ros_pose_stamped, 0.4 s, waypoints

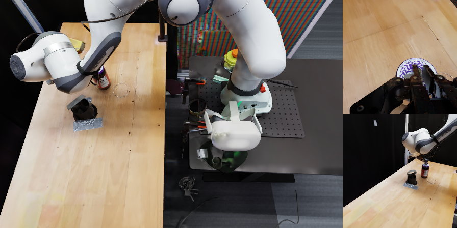R 616 -43 153, -25 -65 -71, -94 34 2, 9. Camera 248 536 884, 3 -45 -89, -100 -8 0
pose: {position: {x: 0.6159, y: -0.0434, z: 0.1532}, orientation: {x: 0.536, y: -0.755, z: 0.209, w: 0.315}}
gripper: {position: 0.0091}

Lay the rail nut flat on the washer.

pose: {position: {x: 0.6160, y: -0.0432, z: 0.1532}, orientation: {x: 0.536, y: -0.755, z: 0.209, w: 0.315}}
gripper: {position: 0.0241}
